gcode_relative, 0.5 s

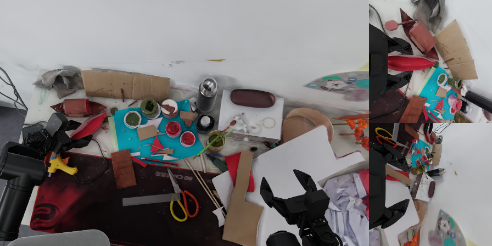R 379 -438 231, 74 32 -59, 38 -93 -4, 92. L 458 238 15, 49 -38 -79, -61 -79 0, 54. Camera 226 -178 1207, 26 4 -96, 15 -99 0

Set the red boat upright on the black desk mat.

T2 G91 G1 X0.0 Y-2.3 Z8.8 A0.0 B0.0 C0.0 S50.2
